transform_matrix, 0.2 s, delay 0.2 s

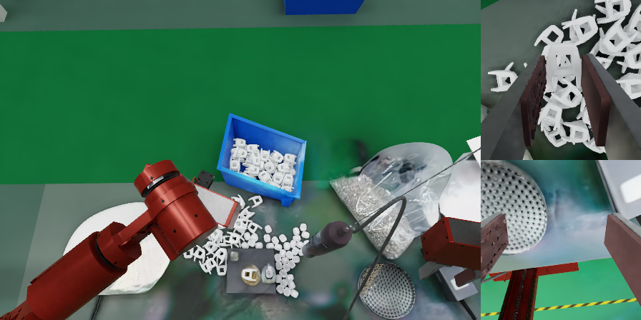R 396 -302 100, -26 5 -97, -20 -98 0, 59. L 539 146 92, 15 -7 -99, -41 -91 0, 21. Camera 371 68 739, 38 1 -92, -1 -100 -1
right matrix: 0.947 -0.195 -0.257 0.396 -0.188 -0.981 0.051 -0.302 -0.262 0.000 -0.965 0.100; gripper: 0.059
left matrix: 0.898 -0.415 0.148 0.539 -0.409 -0.910 -0.071 0.146 0.164 0.003 -0.986 0.092; gripper: 0.021

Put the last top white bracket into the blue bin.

right matrix: 0.947 -0.196 -0.256 0.396 -0.189 -0.981 0.051 -0.302 -0.261 0.000 -0.965 0.100; gripper: 0.060
left matrix: 0.826 -0.414 0.382 0.624 -0.373 -0.910 -0.181 0.093 0.423 0.007 -0.906 0.115; gripper: 0.017
